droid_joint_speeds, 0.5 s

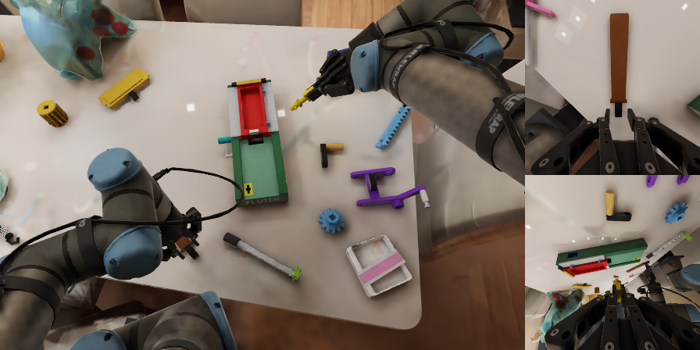R joints -67 -117 -89 -59 141 108, 576 24 207, -28 72 -64, -96 -21 18, 11. L joints -60 -67 -151 -63 88 -23, 243 274 38, -10 -12 -99, 80 -60 -1, 38. Camera 84 12 758, 45 15 -88, 16 -98 -8

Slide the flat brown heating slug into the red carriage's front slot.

[0.00, 0.00, 0.00, 0.00, 0.00, 0.00, 1.00, -0.01, -0.10, -0.07, 0.17, 0.00, -0.01, 0.57]
